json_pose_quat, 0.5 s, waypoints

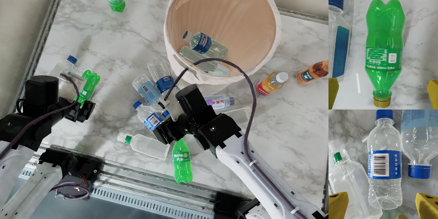R 208 18 96, -5 56 -83, 78 -50 -38, 70. L 220 325 94, 48 9 -87, -16 -97 -19, 89. Camera 143 8 759, 16 4 -99, 24 -97 0
{"right": {"position": [0.208, 0.018, 0.096], "rotation": [0.271, -0.859, -0.420, -0.106], "gripper": 0.070}, "left": {"position": [0.220, 0.325, 0.094], "rotation": [0.074, -0.962, 0.100, -0.244], "gripper": 0.089}}

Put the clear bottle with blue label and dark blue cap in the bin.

{"right": {"position": [0.195, 0.042, 0.024], "rotation": [0.272, -0.854, -0.429, -0.109]}, "left": {"position": [0.242, 0.337, 0.017], "rotation": [0.072, -0.960, 0.113, -0.246], "gripper": 0.090}}
